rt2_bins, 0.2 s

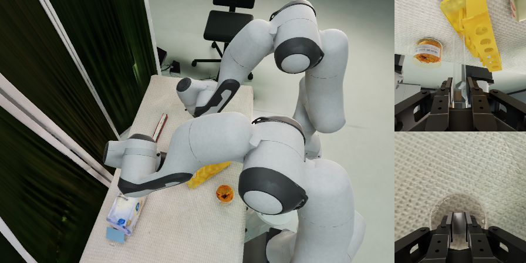R 431 -262 29, -27 -14 -95, -47 88 0, 14. L 432 50 167, -72 -30 -63, 39 -92 -1, 19. Camera 319 378 1002, 12 -51 -85, -97 -24 0

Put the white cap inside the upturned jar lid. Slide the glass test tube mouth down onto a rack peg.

0 128 128 128 128 128 128 254 128 128 128 128 128 128 254
